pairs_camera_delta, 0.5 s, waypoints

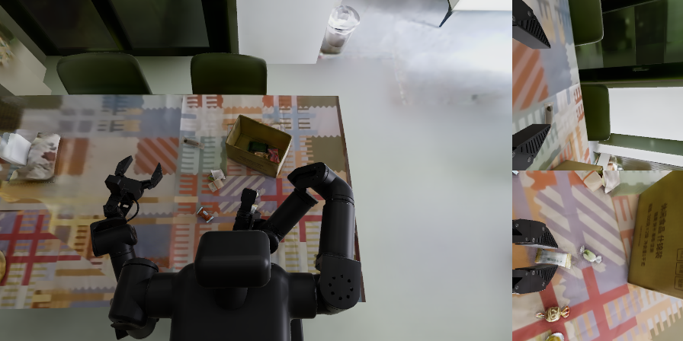R -22 168 1209, 8 -7 99, 97 24 -6, 27. L -417 -49 1167, 22 -78 58, 97 24 -5, 108. Camera 1237, 1 -34 -94

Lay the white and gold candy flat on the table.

R: position x=-16 y=+5 z=+24 rotation rx=+3.1 ry=+2.3 rz=+0.8 grip=-4
